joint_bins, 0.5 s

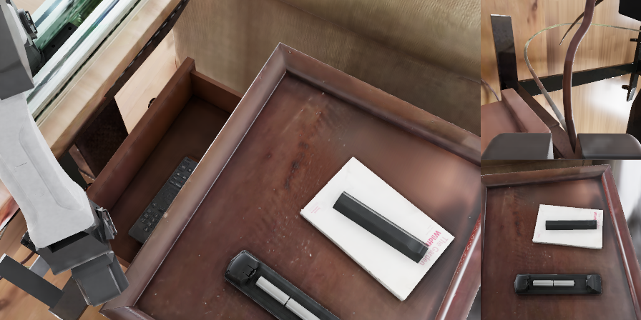R joints -32 129 64 -53 18 61, 164 -123 210, -56 -1 -83, -83 -3 56, 0. Camera 540 -226 1025, -22 34 -92, 85 53 0

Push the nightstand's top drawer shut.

124 97 100 178 99 110 0
